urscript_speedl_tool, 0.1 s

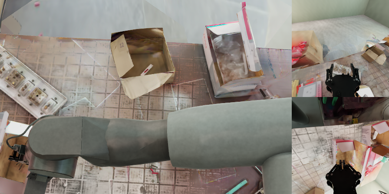R -231 858 148, -38 92 9, -90 -39 18, 4. L -326 736 351, 30 56 77, 94 -2 -35, 70. Camera 949, 0 95 31, 100 0 0

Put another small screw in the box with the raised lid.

speedl(in_tool([0.012, 0.014, 0.100, 0.02, 0.03, 0.02]), a=5) # right
rq_move(255) # right
speedl(in_tool([0.000, 0.000, 0.000, 0.00, 0.00, 0.00]), a=5) # left
rq_move(0) # left
